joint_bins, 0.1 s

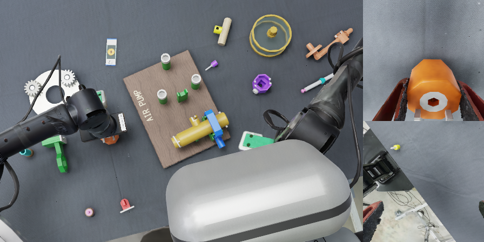R joints 31 148 -22 -8 -90 72, 170 -134 173, -11 9 -99, 80 -58 -14, 91. L joints -17 140 -65 23 85 -75, 353 217 30, -5 1 -100, -3 -100 -1, 43. Camera 166 75 1037, 17 -5 -98, -26 -96 0

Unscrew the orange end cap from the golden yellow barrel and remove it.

128 128 128 128 128 128 255 129 128 128 129 128 128 0
